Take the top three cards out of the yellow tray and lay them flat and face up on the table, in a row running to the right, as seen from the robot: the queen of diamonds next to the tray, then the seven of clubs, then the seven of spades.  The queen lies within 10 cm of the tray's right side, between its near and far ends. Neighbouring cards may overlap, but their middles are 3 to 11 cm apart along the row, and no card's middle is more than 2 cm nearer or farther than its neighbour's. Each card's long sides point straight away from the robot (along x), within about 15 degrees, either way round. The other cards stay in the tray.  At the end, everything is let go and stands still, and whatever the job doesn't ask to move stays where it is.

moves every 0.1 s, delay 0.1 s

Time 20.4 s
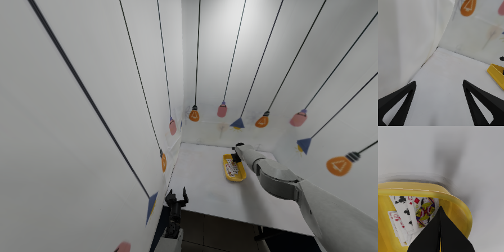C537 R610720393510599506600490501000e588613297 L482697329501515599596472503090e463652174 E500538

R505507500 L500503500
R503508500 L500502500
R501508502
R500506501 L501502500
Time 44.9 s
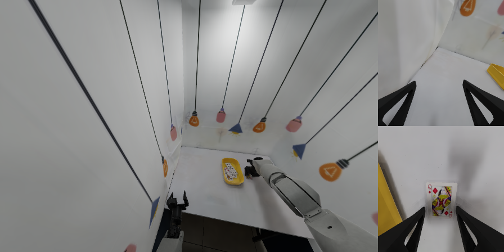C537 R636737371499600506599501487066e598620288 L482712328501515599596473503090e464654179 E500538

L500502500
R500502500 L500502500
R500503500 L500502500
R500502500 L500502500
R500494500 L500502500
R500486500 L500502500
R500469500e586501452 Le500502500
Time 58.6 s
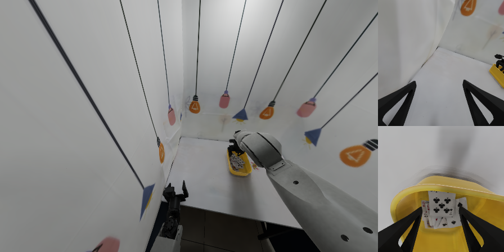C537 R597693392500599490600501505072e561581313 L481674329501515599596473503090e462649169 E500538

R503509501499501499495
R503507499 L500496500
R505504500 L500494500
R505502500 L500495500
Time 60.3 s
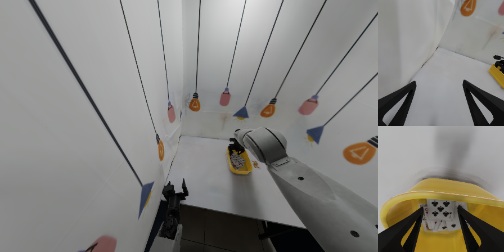C537 R598691392500599489600500505067e563577315 L481670329501515599596473503090e463650168 E500538

R499502500e497506499 L500502500
R499502501e497506499 L500502500
R499503501 L500502500
R498503501 L500502500
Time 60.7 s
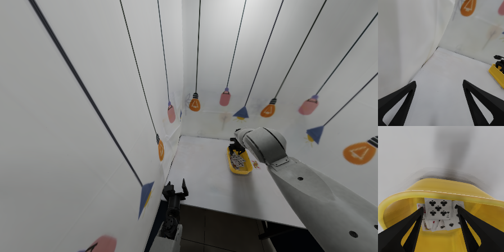C537 R598691392501599490600500504067e562577314 L481670329501515599596473503090e463650168 E500538

R502502500 L500502500
R501502500 L500502500
R501502501 L500502500
R499504500 L500502500
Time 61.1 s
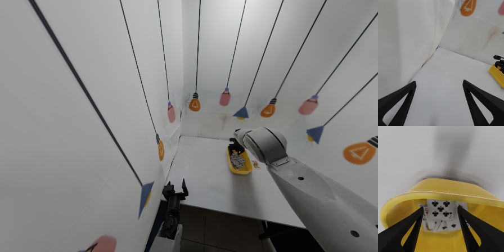C537 R598691392500599489600500505067e563577315 L481670329501515599596473503090e463650168 E500538

R500504500 L500502500
R501505501 L500502500
R502505501 L500503500
R500507501500500500495 L500504501e500500501
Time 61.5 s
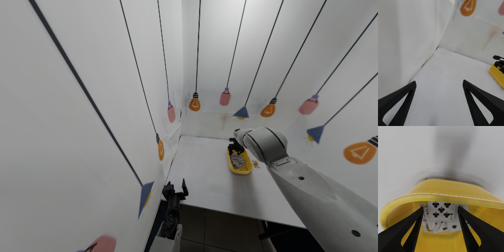C537 R598691392501599489600499505067e563576315 L481668328501515599596473503090e463649168 E500538

R499506502500500501495 L500505500e500495501
R500504501e506502498 Le500493501
R500503502e507501497 Le500489501
R499502501e506500497 Le500484502
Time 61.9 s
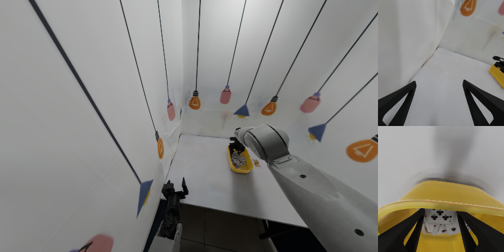C537 R598689392500599489600500505062e563574315 L481665329501515599596473503090e463649168 E500538

Re505500496 Le500483502
Re506499496 Le500482502
Re506499496 Le500481502
Re506499496 Le500481502
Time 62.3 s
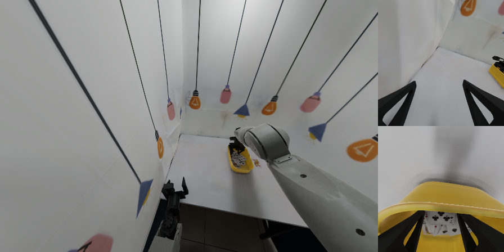C537 R598688392500599489600500505062e563573315 L481665329501515599596473503090e463649168 E500538

Re505500496 Le500481502
Re505500496 Le500481502
R500502500e505500496 Le499481502
R500502499e506501496 Le499482502
hold
R499500499
R499499500500500500505
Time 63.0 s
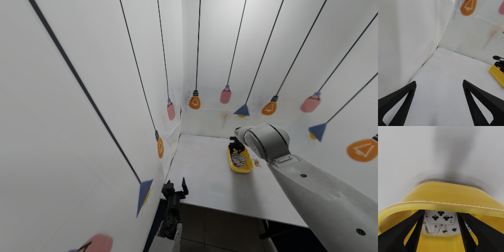C537 R598688393500599489600500505062e563573315 L481665328501515599596473503090e463649168 E500538

R499499500500500500505
hold
hold
L500498501
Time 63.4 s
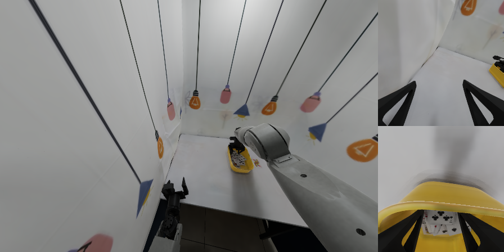C537 R598688392500599489600500505066e563573315 L481665328501515599596473503090e463649168 E500538

L500498501
L500498500
L500498500
L500498500
L500497500
R500498500 L500498500
R500498500 L500498500
R500498500 L500497500
R500498500 L500498500
R500498500 L500498500
R500498500 L500498500
R500498500 L500498500
R500498500 L500497500
R500498500 L500498500
R500497500
R500495499
R500495500500500500496 L500498500
R501497500 L500498500
R500496501 L500498500
R500496501 L500498500
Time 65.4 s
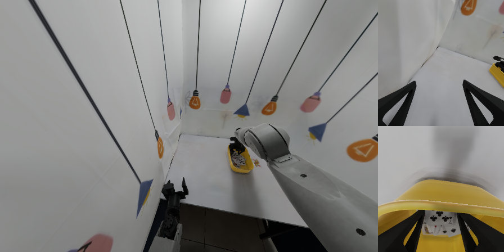C537 R598689392500599489600500504062e563573315 L481665328501515599596473503090e463649168 E500538

R500496500 L500498500
R500496501 L500498500
R500497501 L500498500
R499498500 L500498500
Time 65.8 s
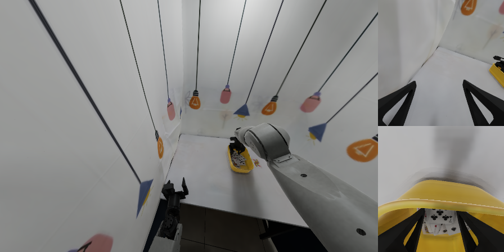C537 R598688392500599489600500504062e563573315 L481665328501515599596473503090e463649168 E500538

L500498500
R500498500 L500498500
R500498501 L500498500
R500498501 L500498500
L500498500
R500498500 L500498500
R500498500 L500498500
L500498500
L500498500
R500498500 L500498500
R500498500 L500498500
R500497500 L500498500
R500496499 L500498500
R500497499500500500505 L500498500
R500496500500500500505 L500498500
R500497501 L500498500
R499497501 L500498500
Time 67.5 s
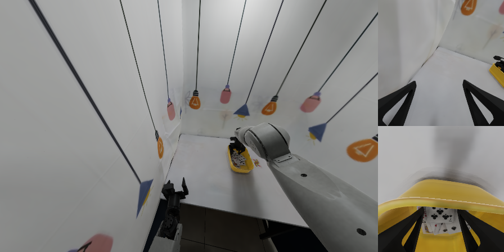C537 R598688392500599489600500504066e563573316 L481665328501515599596473503090e463649168 E500538

R499497500 L500498500
R500498500 L500498500
R499497501 L500498500
R500498500 L500498500
L500498500
L500498500
R500498500 L500498500
L500498500
L500498500
L500498500
L500498500
R500498500 L500498500
L500498500
L500498500
R500498500 L500498500
R500498500500500500495 L500498500
R500498500500500500495 L500498500
R500498500500500500495 L500498500
R500498500500500500495 L500498500
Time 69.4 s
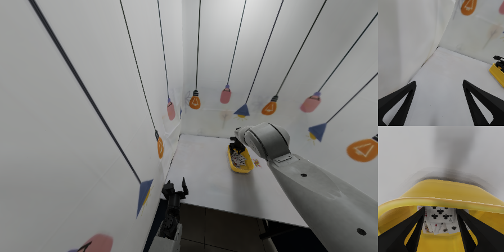C537 R598688392500599489600500504061e563572316 L481665328501515599596473503090e463649168 E500538

R500498500500500500495 L500498500
R500498500500500500495 L500498500
R500498500500500500495 L500498500
R500498500500500500495
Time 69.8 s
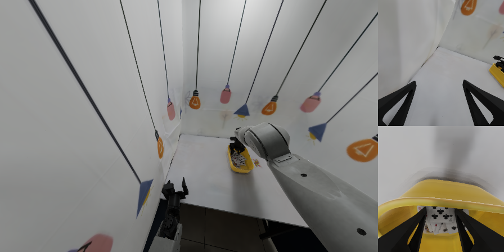C537 R598688392500599489600500504054e563572316 L481665328501515599596473503090e463649168 E500538

R500498500500500500495 L500498500
R500498500500500500495 L500498500
R500498500500500500495 L500498500
R500493498501500500508 L500497500
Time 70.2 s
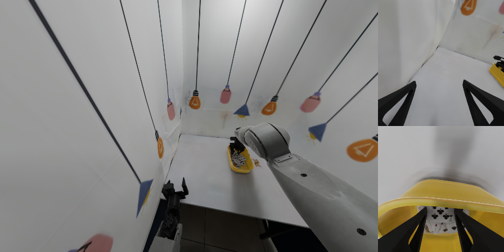C537 R598688392500599489600500504053e563572316 L481665328501515599596473503090e463649168 E500538

R500487497 L500498500
R500479498501502501500 L500497500
R500483497503502500500 L500494500
R500482499503502501500 L500494501
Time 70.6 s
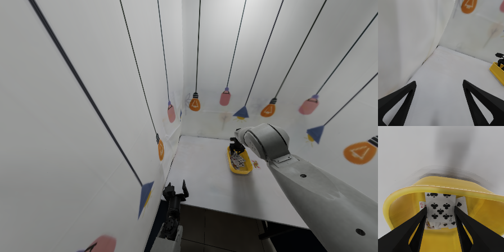C537 R598690392500600491600500504053e563574315 L482672328501516599596473503090e463649168 E500538

R500487495504501501500 L500497501
R501481496502503502500
R501484496502503501500
R502487496503502500500
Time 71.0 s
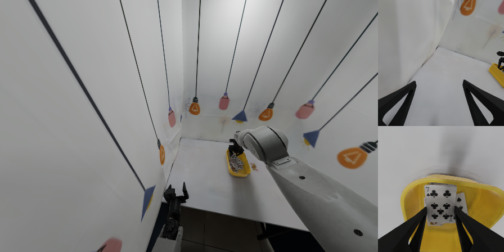C537 R597695392498600495600502502053e563576315 L482680328501515599596473503090e463650169 E500538

R501492495504501500500 L499502500
R500485495503503502500 L499502500
R501486494503503502500
R503487495504501500500
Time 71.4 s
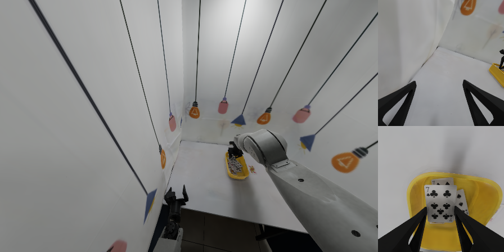C537 R596702391497600499600503500053e564579314 L481690328501515599596473503090e463651171 E500538

R509485497504502500500
R506488494504502501500
R511485493505503501500 L500502500
R525487493504503502500 L500502500
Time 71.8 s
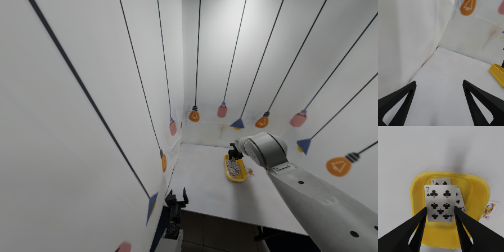C537 R598707391496600506600504498053e566583313 L482700328501515599596473503090e463653174 E500538

R536490494503502502500
R537494494 L500502499
R538499493500502501500 L500505499
R533501495 L500507499
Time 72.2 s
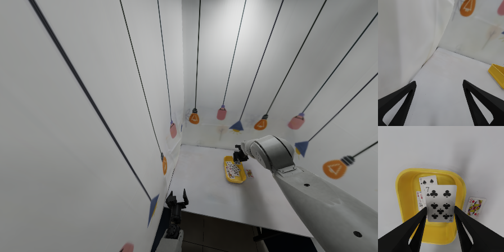C537 R610710389494599509600507495053e572585312 L482704328501515599596473503090e464653176 E500538

R529500497501501501500 L500504499
R522500496
R518499497501501501500
R516499499
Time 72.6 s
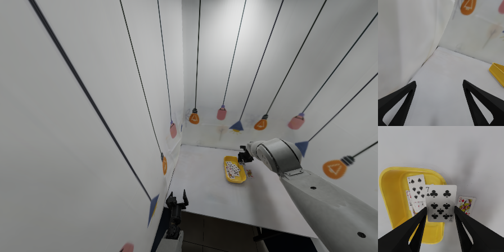C537 R618710388492599510599509494053e578588311 L482706328501515599596473503090e464653176 E500538

R515499499
R515500497
R512500496 L500498500
R508500497 L500498500
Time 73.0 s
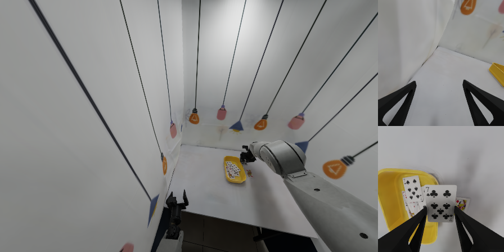C537 R623710388491599511599510494053e582589310 L482706328501515599596473503090e464653176 E500538

R508499498
R508499499500500501500 L500498500
R510499498 L500498500
R510500496 L500498500
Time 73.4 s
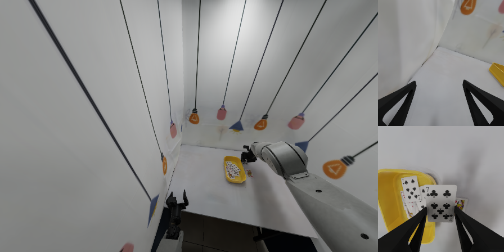C537 R625710389490599512599511494053e584590309 L482706328501515599596473503090e464653176 E500538

R506500496 L500498500
R502499499 L500498500
L500498500
R501499499 L500498501
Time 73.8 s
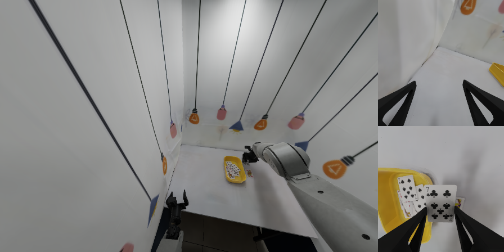C537 R627710388490599512599510494053e585591309 L482706328501515599596473503090e464653176 E500538

R501499498 L500498500
L500498500
L500497500
L500498500
L500498500
L500498500
L500498500
L500497500
R500498500 L500498500
R505498496
R511498492499502499500
R523498485499503498500 L500498500
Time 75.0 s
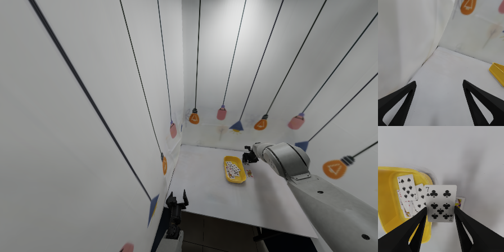C537 R627711386490599511599511494053e585591309 L482706328501515599596473503090e464653176 E500538

R531496481499504497500 L500498500
R525493488499503497500 L500498500
R525493488499503498500 L500498500
R526494486499503498500 L500498500
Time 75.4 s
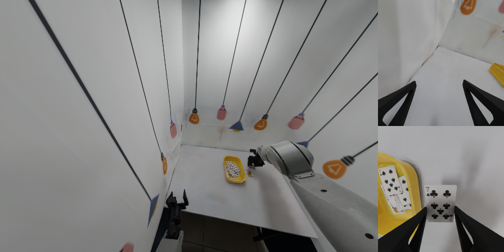C537 R637712379494599509599507489053e587589309 L482706328501515599596473503090e464653176 E500538

R529495482499504497500 L500498500
R531500481499504497500 L500498500
R534504479499504497500 L500497500
R525505484499503498500 L500496501
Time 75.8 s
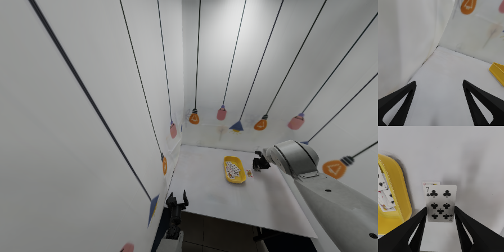C537 R647712373497600507599504486053e591589309 L482707328501515599596473503090e464653177 E500538

R516518488 L500497500
R508525495500501499500
R503523497
R501522494
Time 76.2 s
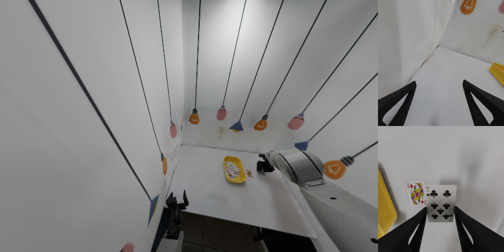C537 R654719369500600507599501484053e596596304 L482707328501515599596473503090e464653177 E500538

R501517499
R502514503
R503511500
R503511497
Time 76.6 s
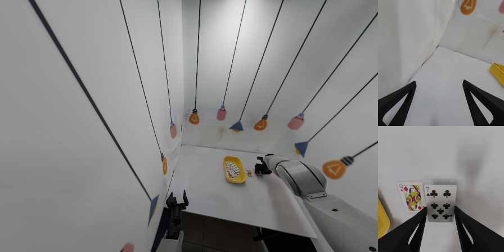C537 R653726369499600507599502484053e600606298 L482707328501515599596473503090e464653177 E500538

R501508498
R501507500
R501505500
R502506499
